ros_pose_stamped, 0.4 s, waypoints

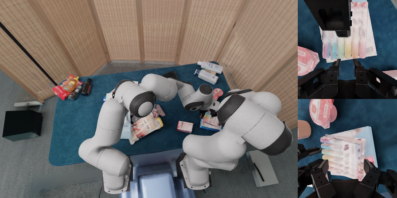R 264 -438 87, 20 39 -90, -43 -79 -44, 71. L 308 -349 74, -2 -20 -98, -89 46 -7, 26. Camera -165 31 1162, 49 -1 -87, -4 -100 -2
right_pose: {position: {x: 0.2641, y: -0.4377, z: 0.0872}, orientation: {x: -0.945, y: 0.237, z: -0.052, w: 0.220}}
right_gripper: {position: 0.0709}
left_pose: {position: {x: 0.3077, y: -0.3495, z: 0.0736}, orientation: {x: 0.514, y: -0.852, z: 0.080, w: 0.060}}
left_gripper: {position: 0.0255}

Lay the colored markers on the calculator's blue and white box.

right_pose: {position: {x: 0.2714, y: -0.4362, z: 0.0664}, orientation: {x: -0.947, y: 0.227, z: -0.052, w: 0.222}}
right_gripper: {position: 0.0708}
left_pose: {position: {x: 0.2983, y: -0.3765, z: 0.0595}, orientation: {x: 0.515, y: -0.849, z: 0.093, w: 0.076}}
